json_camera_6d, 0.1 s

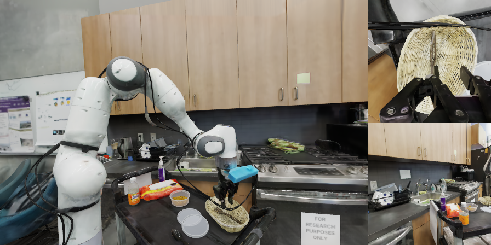R 188 352 658, 5 100 6, -86 7 -51, 41. Camera 495, -5 -100 -4
{"arm": {"position": [0.188, 0.352, 0.658], "rotation": [0.510, 0.029, -0.860, -0.859, 0.071, -0.507], "gripper": 0.041}}

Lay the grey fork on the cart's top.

{"arm": {"position": [0.198, 0.361, 0.679], "rotation": [0.502, 0.026, -0.865, -0.864, 0.057, -0.500], "gripper": 0.041}}
